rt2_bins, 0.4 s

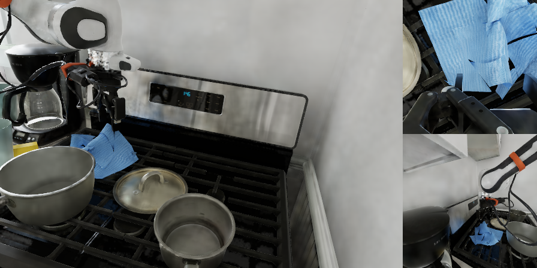R 649 -81 144, -2 0 -100, 32 95 0, 74. Camera 124 -605 474, 83 35 -43, 43 -90 10

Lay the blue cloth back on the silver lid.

0 126 130 118 127 128 128 39
